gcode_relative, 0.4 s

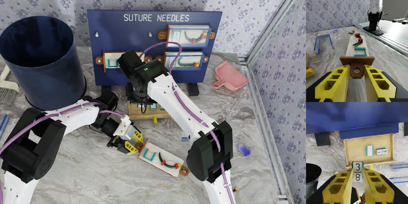R 441 -53 117, 31 -4 -95, -4 -100 3, 19. L 291 -41 56, -45 -83 -32, -88 48 1, 28. Camera -1 2 841, 51 -11 -85, -4 -99 11

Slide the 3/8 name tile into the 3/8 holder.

T1 G91 G1 X-42.2 Y-13.1 Z24.3 A0.9 B-0.9 C-8.5 S5.4
T2 G91 G1 X0.0 Y0.0 Z0.0 A0.0 B0.0 C0.0 S14.1
